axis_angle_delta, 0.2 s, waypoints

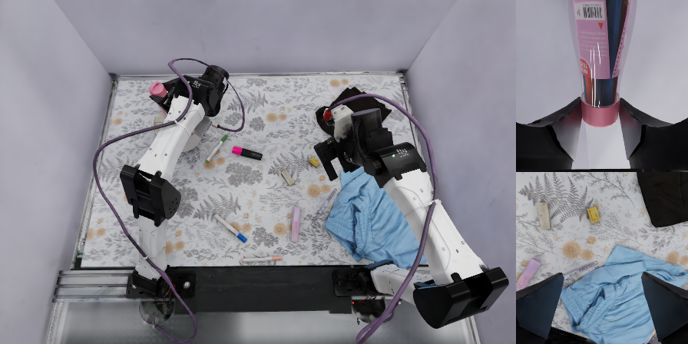R 319 -215 191, 54 18 -82, 49 -86 13, 93. L 499 282 248, 42 74 -52, -87 49 0, 42. Camera 4 9 896, 37 0 -93, -1 -100 -1

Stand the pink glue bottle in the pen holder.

right rotation: 0.11 -0.94 0.31 0.1
left position: -0.1 -0.2 0.8; rotation: 0.92 -0.40 -0.01 4.3; gripper: 0.0
